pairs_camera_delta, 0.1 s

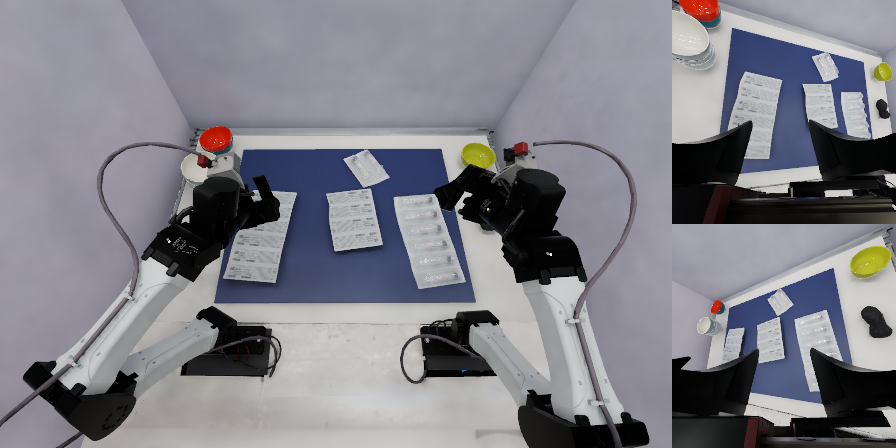R 264 -65 667, -18 -57 80, 91 22 36, 83. L -185 -45 707, 10 -50 86, 96 -17 -21, 90. Camera 851, 0 -48 -88

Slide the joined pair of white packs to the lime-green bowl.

R: position x=-36 y=-42 z=+62 rotation rx=-1.0 ry=+3.5 rz=-8.2 grip=-8
